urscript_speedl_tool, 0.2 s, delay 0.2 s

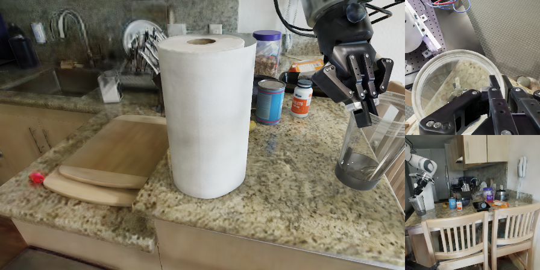R 240 184 336, 18 77 -61, -96 0 -28, 10. Camera 369, -1 53 85, 100 3 0

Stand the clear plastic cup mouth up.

speedl(in_tool([-0.030, -0.003, 0.031, 0.00, 0.00, 0.00]), a=5)
rq_move(255)
